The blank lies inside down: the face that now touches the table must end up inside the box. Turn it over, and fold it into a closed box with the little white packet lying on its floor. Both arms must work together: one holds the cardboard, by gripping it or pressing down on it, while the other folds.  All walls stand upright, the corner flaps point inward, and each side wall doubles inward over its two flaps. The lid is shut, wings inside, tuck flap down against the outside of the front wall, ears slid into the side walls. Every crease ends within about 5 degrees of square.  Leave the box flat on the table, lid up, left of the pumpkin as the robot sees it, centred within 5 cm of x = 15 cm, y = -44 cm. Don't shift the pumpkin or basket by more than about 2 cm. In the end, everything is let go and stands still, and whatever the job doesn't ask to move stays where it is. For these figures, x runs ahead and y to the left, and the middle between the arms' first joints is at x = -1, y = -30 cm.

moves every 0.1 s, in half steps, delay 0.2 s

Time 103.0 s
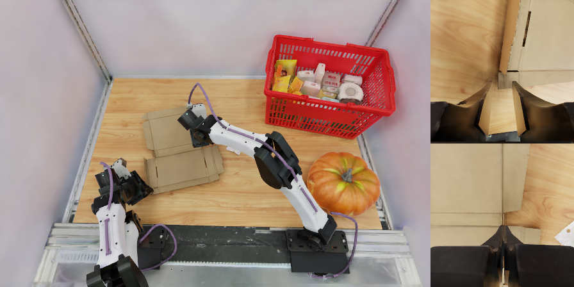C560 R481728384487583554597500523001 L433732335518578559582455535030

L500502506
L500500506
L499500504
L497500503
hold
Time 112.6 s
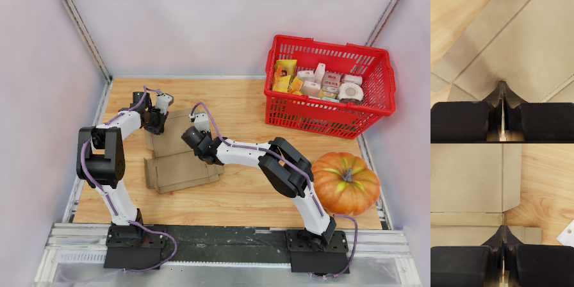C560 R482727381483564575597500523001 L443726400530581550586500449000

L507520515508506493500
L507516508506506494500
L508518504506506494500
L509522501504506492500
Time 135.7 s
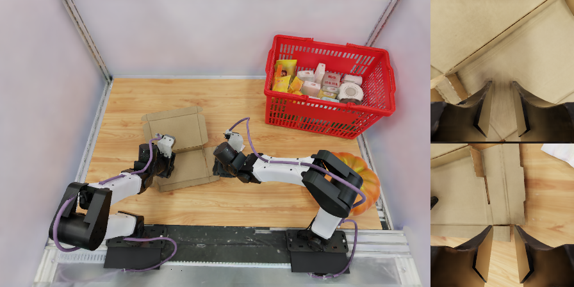C560 R499727353466576555592538506034 L452734362530569566592499460031

R501484491496500518500 L482522483488490508500
R496484495497500516500 L482524483488490508500
R495484497498500513500 L482524483488490508500
R494484500500500513500 L482524483488490508500
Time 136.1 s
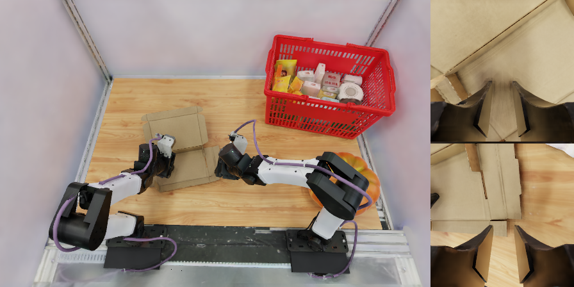C560 R500727352462576553591542504034 L452734362530569566592499460031

R496486499501500510500 L482524483488490508500
R496486501501500508500 L482524483488490508500
R496484501501500508500 L482524483488490508500
R496484501501500508500 L482524483488490508500
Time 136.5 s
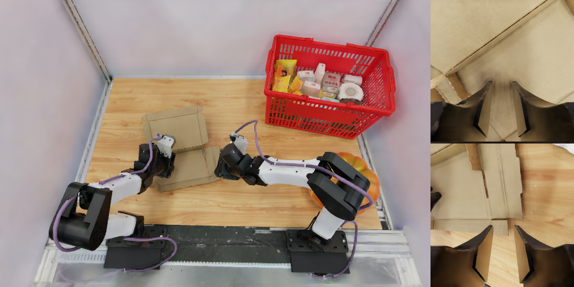C560 R500727351461576552590544503034 L452734362530569566592499460031

R498490501 L482524483488490508500
L482524483488490508500
L482522483488490508500
L482524483488490508500
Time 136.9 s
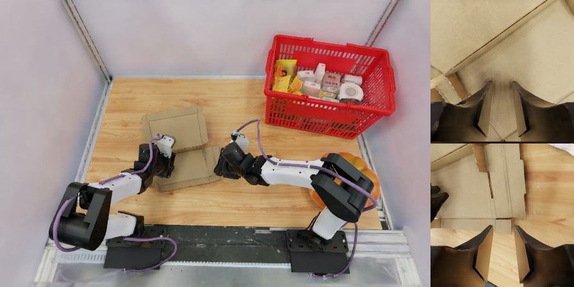C560 R500725352458574553588547504034 L452734362530569566592499460031

L482524483488490508500
L482522483488490508500
L482522483488490508500
L482524483488490508500
L482524483488490508500
L482524483488490508500
L482522483488490508500
R499512498 L482524483488490508500
R499520496 L482524483488490508500
R497528492502502499500 L482524483488490508500
R495534491 L482524483488490508500
R496534493 L482522483488490508500
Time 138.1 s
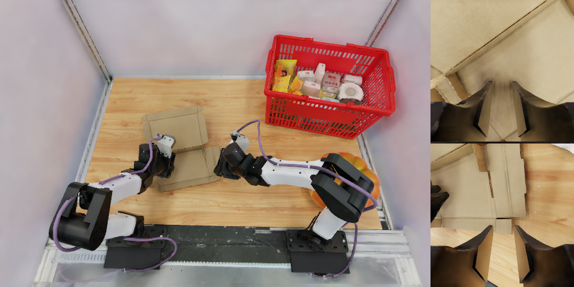C560 R500726352458574553588548504034 L452734362530569566592499461031

R492530494 L482524483488490508500
R489524493 L482524483488490508500
R487524494 L482524483488490508500
R490518495 L482524483488490508500
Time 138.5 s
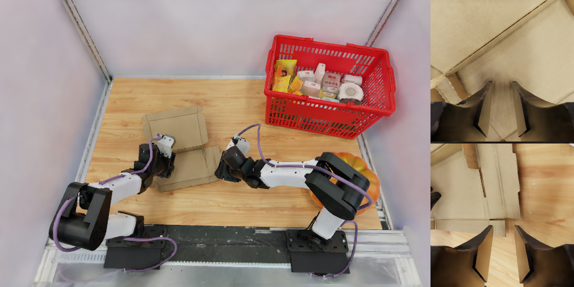C560 R500730351458574553588548502034 L452734362530569566592499461031

R492514496 L482522483488490508500
R495508497 L482522483488490508500
R497508497 L482524483488490508500
R492508494 L482524483488490508500
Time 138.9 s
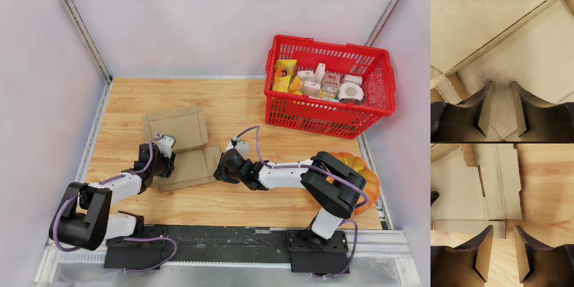C560 R499732351458573553587549502034 L452734362530569566592499461031

R485508494 L482524483488490508500
R481506494 L482524483488490508500
R478500497 L482524483488490508500
R478490503506502498500 L482522483488490508500
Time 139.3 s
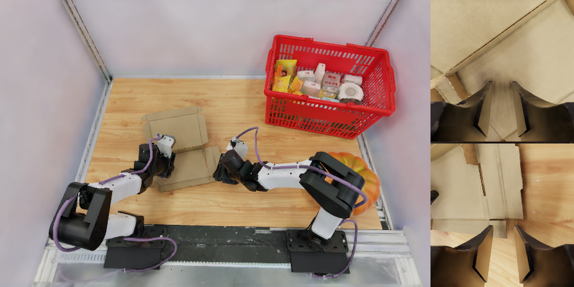C560 R498733349458574553588548503034 L452734362530569566592499461031

R479484505506504498500 L482524483488490508500
R481480506508504499491 L482524483488490508500
R482476508510506499491 L482524483488490508500
R482476508512506498485 L482524483488490508500
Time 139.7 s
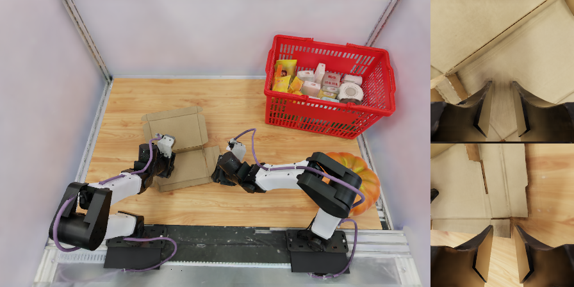C560 R497732349459573555588548503033 L452734362530569566592499461031

R480474509513508500491 L482524483488490508500
R475474508513508500486 L482524483488490508500
R475476508513508502491 L482524483488490508500
R478478510511506501485 L482524483488490508500
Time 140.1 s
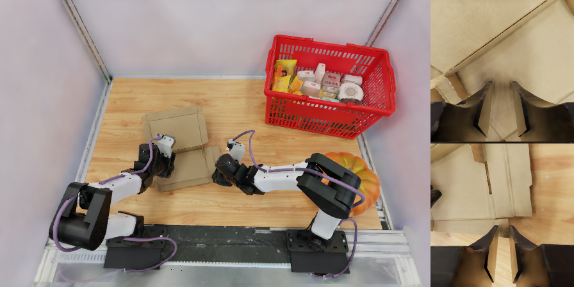C560 R496731349461571558588547503016 L452734362530569566592499461031

R484482510509504501491 L482524483488490508500
R487484513506504500500 L482524483488490508500
R498492511505504496500 L481524481488490508500
R498492511504504499500 L481524481488490508500
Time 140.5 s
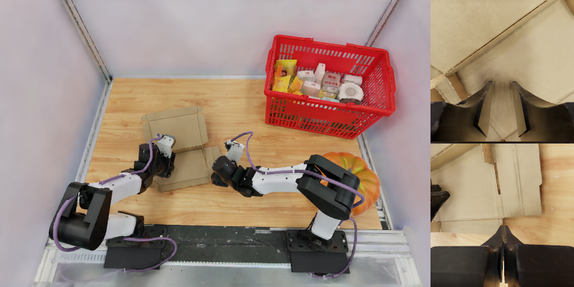C560 R493730349460569561588548503001 L452734362530569566592499461031

R498492511504504499500 L481524481488490508500
R495492510509500484500 L481524481486490509500
R495492510513496470500 L481524481486490509500
R492492509518494458500 L481524481488490508500
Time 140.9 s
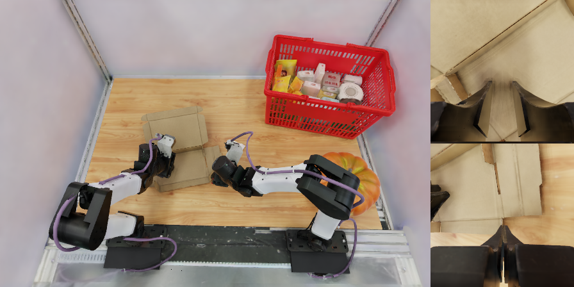C560 R493730349461569561588547503001 L452734362530569566592499461031

R492492509520490453500 L481524481486490509500
R490492508520490453500 L481524481486490509500
R492492507520488453500 L481524481486490509500
R490494508520488453500 L481524481486490509500
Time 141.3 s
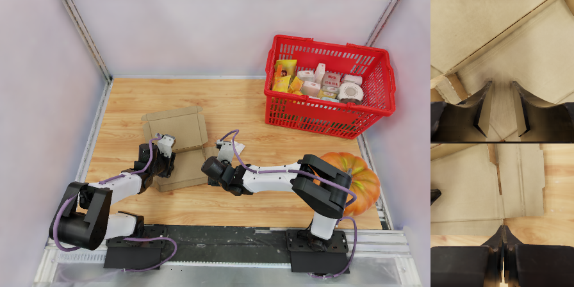C560 R491729349473572564596526510001 L452734362529569566592499461031

R490494508520488453500 L481524481486490509500
R494494506516490467500 L481524481486490509500
R498496507513494481500 L483524480486490509500
R500496513492498490500 L483524480486490509500
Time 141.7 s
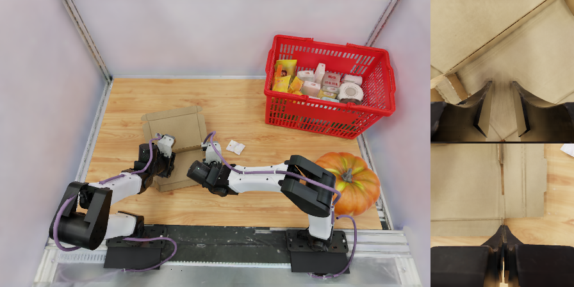C560 R490729348486572568598502518001 L452734362529569566592499461031

R499496517478498491500 L483524480486490509500
R498498520465498489500 L483524480486490509500
R498500518455500492500 L482524479486490509500
R499502515451500493500 L482522479486490509500
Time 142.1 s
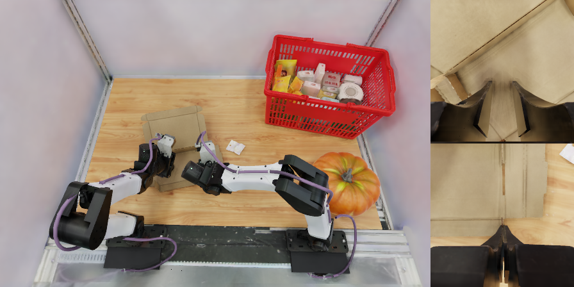C560 R489729349490576564598497519001 L452734363529569567592499461031

R498504511450500496500 L482524477485490507500
R499506509448500496500 L483528474484490508500
R499506509448500496500 L483528474484490508500
R498508507448500496500 L481528475484490508500
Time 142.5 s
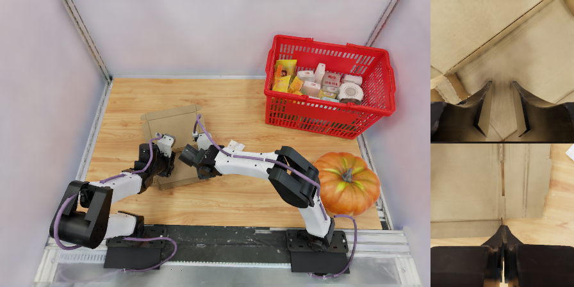C560 R489729352494589546598496519001 L452734363529568567592499461031

R498510507448500496500 L481528475484490508500
R498510501461500498500 L483528474484490508500
R499508498473500501500 L481528475484490510500
R499506496486500503514 L481528475484490510500
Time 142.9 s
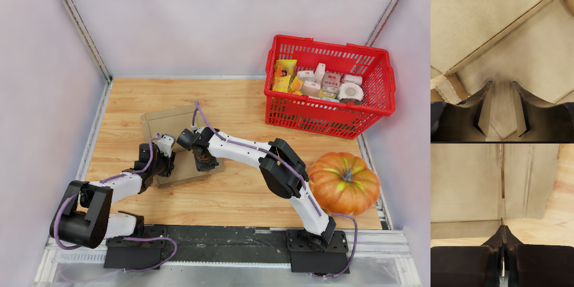C560 R488729354499597524598496519001 L451734363529568567592499461031

R498506494491500503513 L481528475484490508500
R498506494491500503511 L483528474484490508500
R500506494491500503500 L483528474484490508500
R502506493491500503500 L483528474484490508500
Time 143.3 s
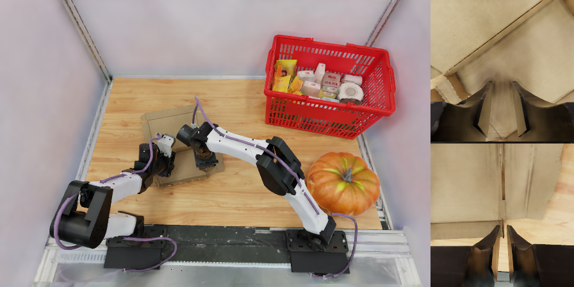C560 R488729355499597522598497519013 L451734363529568567592499461031

R502504493492500503500 L483528474482490508500
R502500493512498504500 L483528474484490508500
R501500491532498506500 L483528474484490508500
R504498492547498507500 L483528474484490508500
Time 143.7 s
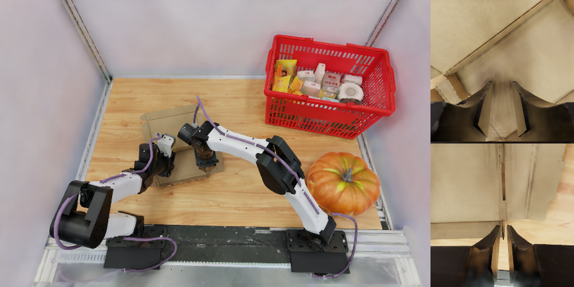C560 R488730355497598520598500518013 L451734363529568567592499461031

R496474499561498513500 L483528474484490508500
R484460508569500517500 L483528474484490508500
R486464513572502518500 L483528474484490508500
R485466518572504518500 L483528474484490508500
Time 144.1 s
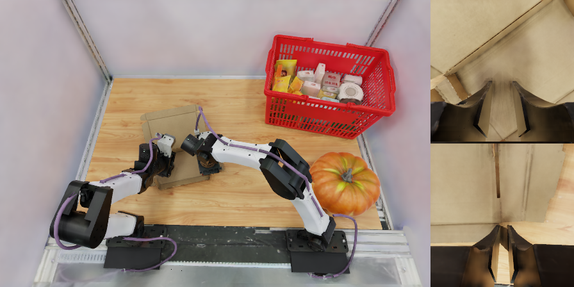C560 R491733351495593537598497521013 L451734363529568567592499461031

R486468520572506520500 L483528474482490508500
R486464522573506522500 L483528474482490508500
R486460522573506524500 L483528474484490508500
R487456523558508521500 L483528474484490508500
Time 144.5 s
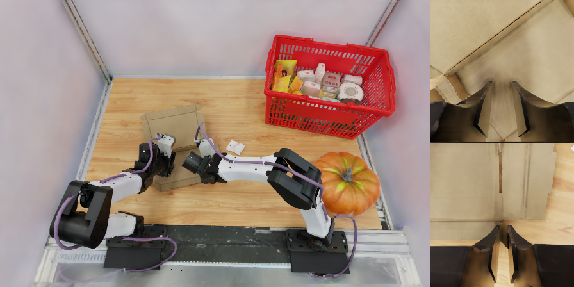C560 R491734351490579560597495523013 L451734363529568567592499461031

R487454523542508518500 L483528474484490508500
R489456523528508514500 L483528474484490508500
R497464516520506508500 L483528474484490508500
R503470509515504506500 L483528474484490508500
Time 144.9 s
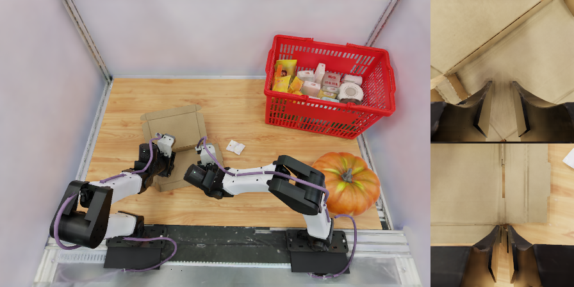C560 R488732352486566574598498521013 L451734363529568567592499461031

R506474504514504504500 L483528474484490508500
R505476503511502502500 L482528472482490508500
R503478501507502502500 L482528472482490508500
R498486501 L483528474484490508500
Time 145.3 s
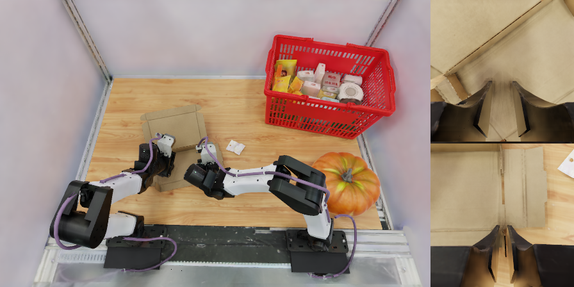C560 R489730353486562577598498519013 L451734363529568567592499461031

L483528474484490508500
R502504499 L483528474484490508500
R501506497 L483528474484490508500
R501506497 L483528474484490508500
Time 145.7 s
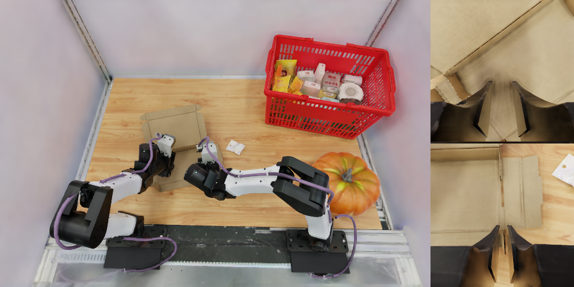C560 R489728354486560579598499518013 L451734363529568567592499461031

R501504497 L483528474484490508500
R499504498 L483528474484490508500
R499504498 L483528474484490508500
R499504498 L483528474484490508500
R499504498 L482528472482490508500
L482528472482490508500
L483528474484490508500
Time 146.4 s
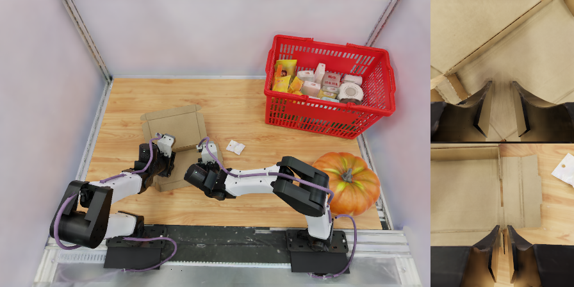C560 R489728354486560579598499518013 L451734363529568567592499461031

L483528474484490508500
R493498498506498504500 L483528474484490508500
R491494497513498508500 L483528474484490508500
R492494490518496509500 L483528474484490508500
R500496487519496506500 L483528474484490508500
R509498484518498502500 L483528474484490508500
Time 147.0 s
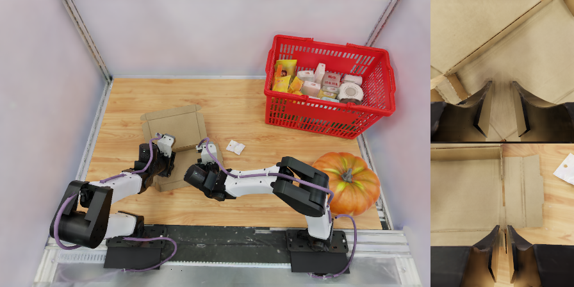C560 R488729352484559579598500520013 L451734363529568567592499461031

R512496485516498503500 L482528472484490508500
R510490492514500504500 L482528472482490508500
R508486499509500503500 L483528474482490508500
R503480508508502506487 L483528474484490508500
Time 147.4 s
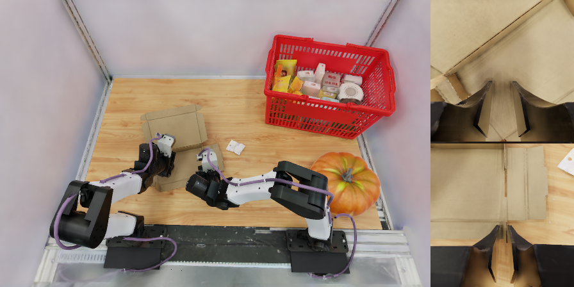C560 R489732348482555581597498523013 L451734363529568567592499461031

R503480508508502504487 L483528474484490508500
R504484507508502504493 L483528474484490508500
R503484508506502504500 L483528474484490508500
R502484506506502504500 L483528474484492508500
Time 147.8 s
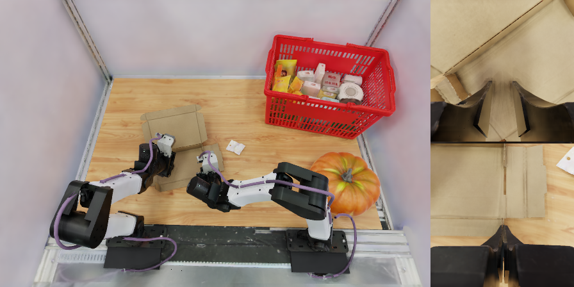C560 R489731348482555582597497523001 L451734363529568567592499461031

R502484506505502503500 L483528474484492508500
R507492502502502499500 L482528472482490508500
R511500496496500495500 L480528473482490510500
R513506494489500491500 L481528475482490510500
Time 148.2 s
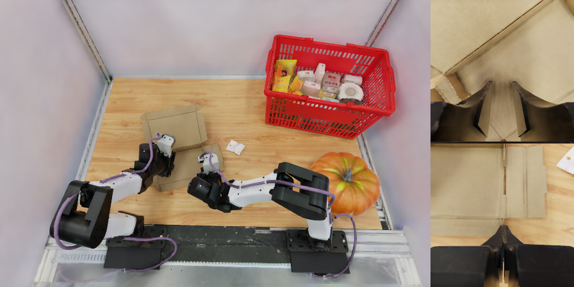C560 R490731348481554582597499523001 L451734363529568567592499461031

R515508493479498488500 L480530473482490510500
R516510492470498485500 L482530472482492508500
R514510491460498482500 L480530473482490510500
R515512489451498481500 L480530473482490510500
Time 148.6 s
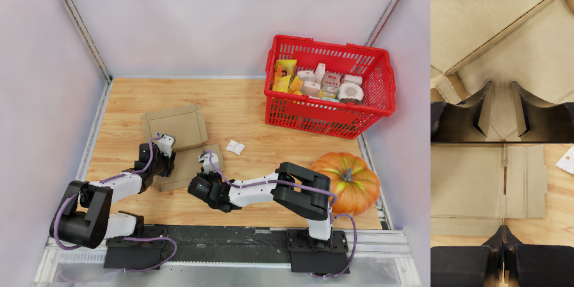C560 R490731348482557580597498523001 L452734363529568567592499461031

R517512488445498481500 L480530473482490510500
R516514486440498480500 L480530473482492510500
R516516484438498479500 L478530474482492510500
R513522483434500478500 L478532472483492512500
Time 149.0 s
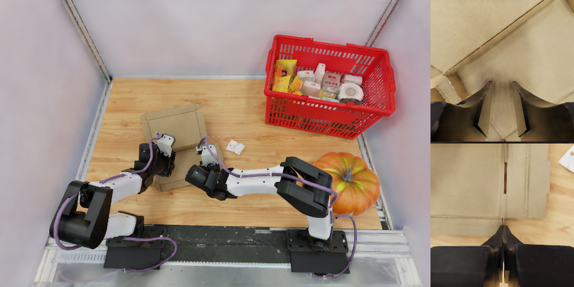C560 R490728350484571569597498524001 L452733363530567568592498462031

R513526481432500479500 L478532472483492512500
R511526482432500479500 L478532472483492512500
R509524484433500483500 L477534470481492513500
R508522485437500483500 L477534470481492513500
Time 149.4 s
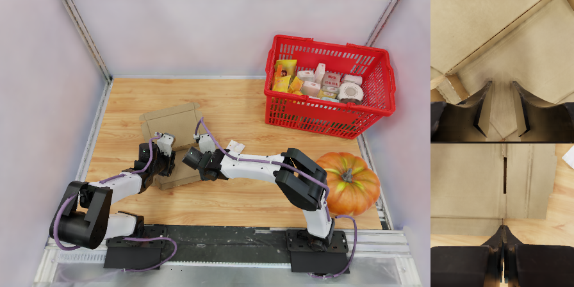C560 R490727352490586550597497524001 L452733364530567568592498462031

R506520487440502486500 L477534470481492513500
R503518491447502488500 L477534470481492513500
R501518496451504491500 L477534470481492513500
R494518502460504494500 L477534470481492513500
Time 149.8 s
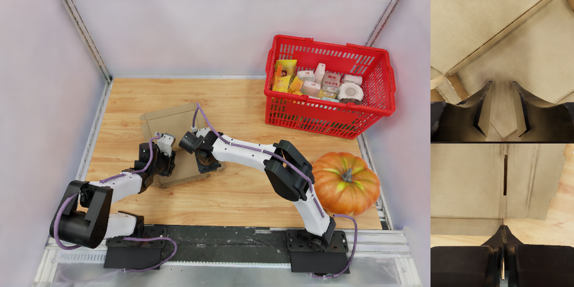C560 R490728353496596529597497524001 L452733364530567568592498462031

R489516510468506498500 L477532470481492513500
R489514506477506501500 L477532470481492513500
R489514504484506503500 L477532470481492513500
R489512499487504504519 L478532467481492513500
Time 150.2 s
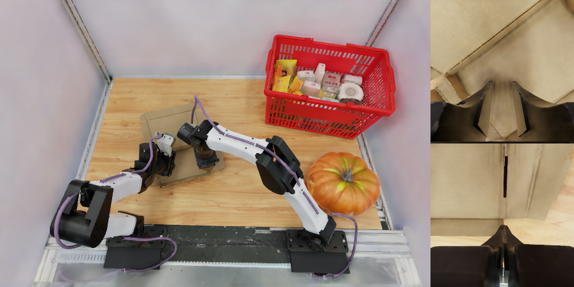C560 R489729355500599517597496524001 L452733364529567568593498462031

R489512499489504504519 L478532467483494512500
R491512499489504504517 L479532469483494512500
R497522492485504501500 L480528471484494510500
R504526488485504499500 L480528471484494510500
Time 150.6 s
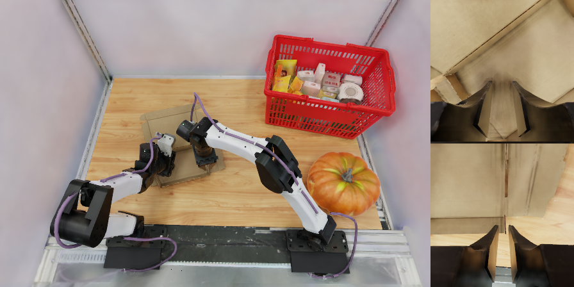C560 R487727357497598518597498524019 L452734363528568568593499462031

R506524485486504496500 L480526471484494508500
R506514485491502497500 L480526473484494508500
R497502497500502500500 L482526472484494508500
R491496510508502504500 L482526470484494508500
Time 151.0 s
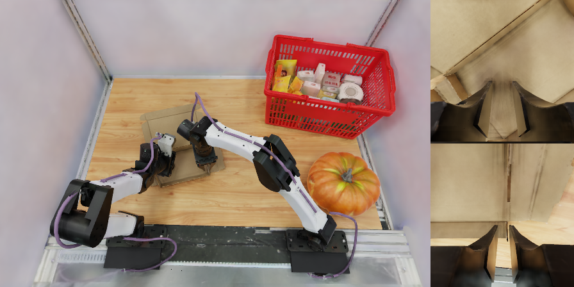C560 R488731356498599513597499523019 L452734363528568568593499462031

R487492519516502505500 L480526473484494508500
R486488526526502508500 L482526472484494508500
R487482530535502509500 L482526472484494508500
R490474533544504511500 L482526472484494508500
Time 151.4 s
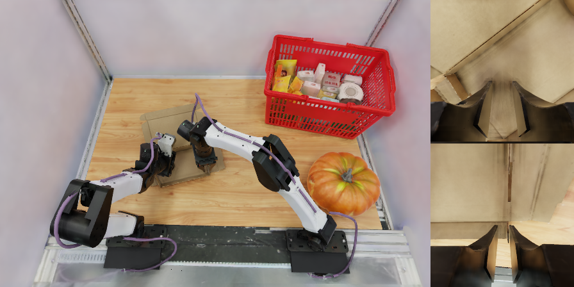C560 R487731357496599514598500522019 L452734363528568567593499462030

R486454532554504516500 L482526472484494508500
R475440534561502519500 L482526472484494508500
R472436530566502522500 L482526472484494508500
R472440530568502521500 L480526473485494507500
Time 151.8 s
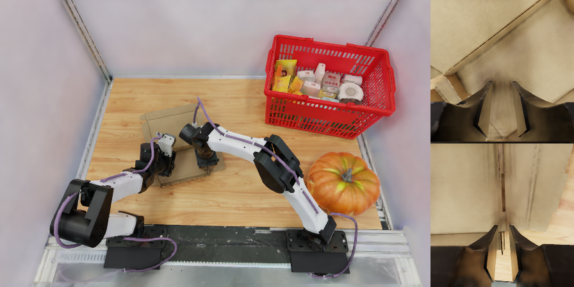C560 R488733358496596528598498521019 L452734363528568567593499463030

R479450526568504521500 L482526472485494507500
R484454520568504521500 L482526472485494507500
R486456513566506520500 L482526472485494507500
R487456511562506521500 L482526472485494507500
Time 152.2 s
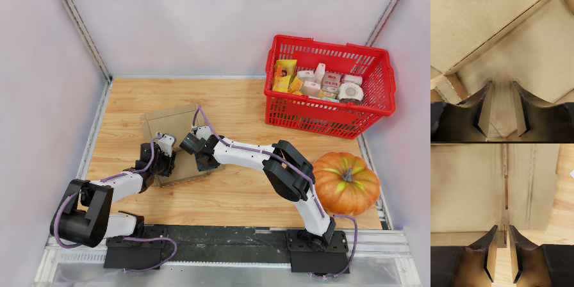C560 R488731358490586550597498522019 L452734363528569567593499463030

R488456508558504521500 L480526473485494507500
R492460507551504519500 L482526472485494507500
R492460509541504516500 L482526472485494507500
R491460510534504514500 L482526472485494507500
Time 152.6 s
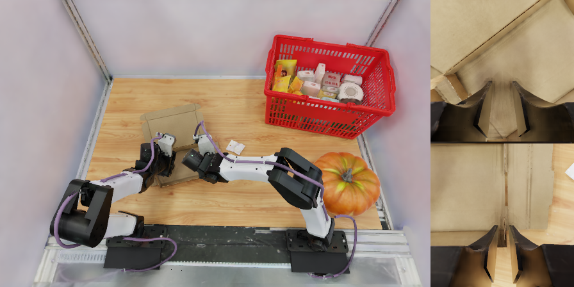C560 R488732356486574566597498523019 L452734363528569567593500463030

R494462508527504512500 L482526472485494507500
R501466502524502509500 L482526472485494507500
R503470497521502506500 L482526472485494507500
R505470496518500504500 L480526473485494507500
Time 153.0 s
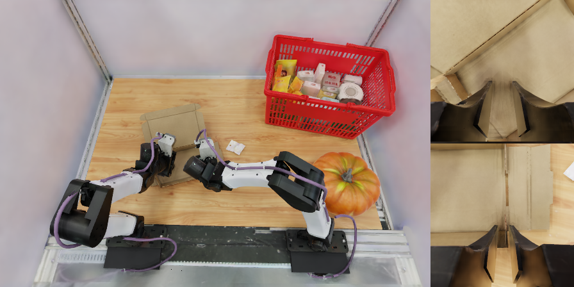C560 R488732355485569571598499522019 L452734363528569567593500463030

R502468499518500504500 L480526473485494507500
R501466504516502505500 L482526472485494507500
R501466504516502505500 L482526472485494507500
R501466504515502506500 L482526472485494507500
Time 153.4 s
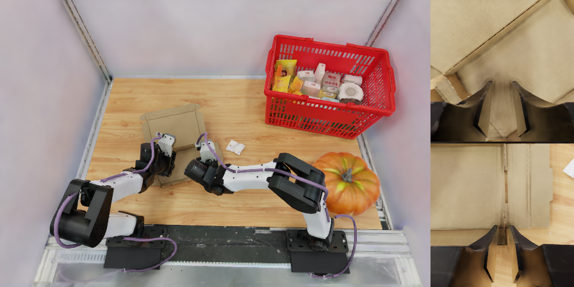C560 R488733354485567573597498522019 L452734363528569567593500463030

R499466504515500506500 L482526472485494507500
R499470504512500504500 L482526472485494507500
R497478505509500503500 L482526472485494507500
R499490504 L482526472485494507500
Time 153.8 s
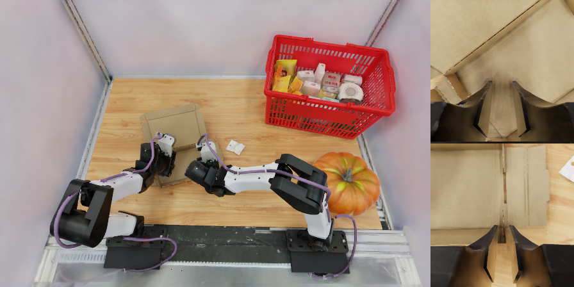C560 R488729355483564575598499522019 L452734363528569567593500463030

R504502501 L482526472485494507500
R504508499 L482526472485494507500
R503506497 L482526472485494507500
R501504497 L482526472485494507500
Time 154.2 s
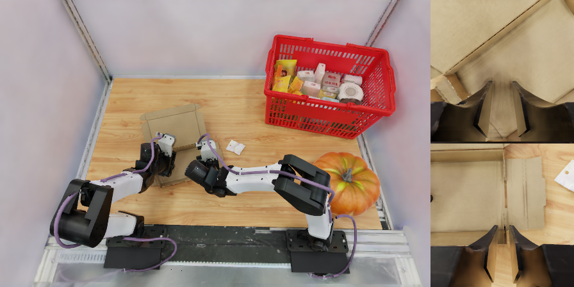C560 R488728355483561577598499522019 L452734363527569567593500463030

R501504497 L480526473485494507500
R501504497 L482526472485494507500
R499504498 L482526472485494507500
R499504498 L482526472485494507500
R499504498 L482526472485494507500
R499504498 L482526472485494507500
R498504501497498499494 L480526473485494507500
R497504505498496501494 L482526472485494507500
R501506508497496499490 L482526472485494507500
R503506509497496499494 L482526472485494507500
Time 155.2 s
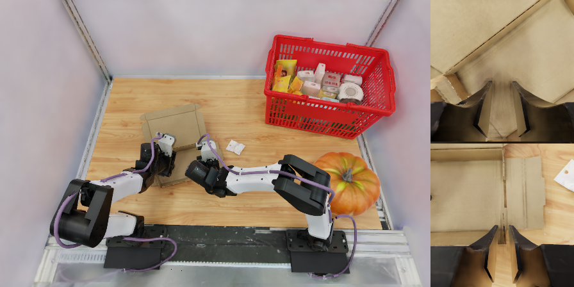C560 R488728355483561577598499522014 L452734363527569567593500463030

R503506509 L480526473485494507500
R503506508 L482526472485494507500
R503504508499498503494 L482526472485494507500
R501504508499500503494 L482526472485494507500
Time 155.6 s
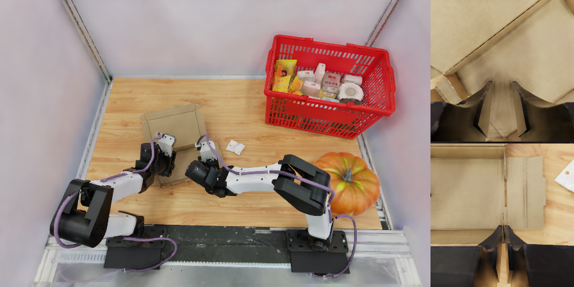C560 R488728355482562577597498524006 L452734363527569567593500463030

R501502508 L482526472485494507500
R496502508 L482526472485494507500
R496502508 L482526472485494507500
R496502506 L482526472485494507500
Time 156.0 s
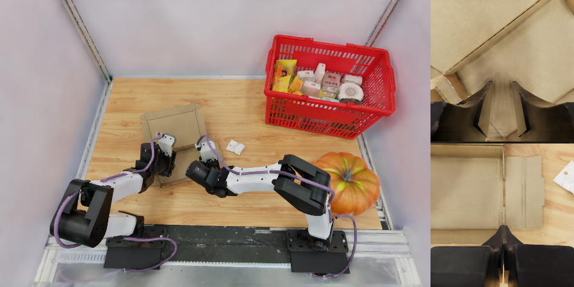C560 R489728355483562577597496524000 L452734363527569567593500463030

R500508500494500502500 L482526472485494507500
R506514492491498499500 L482526472485494507500
R507516489485498494500 L482526472485494507500
R511520488478498491500 L482526472485494507500
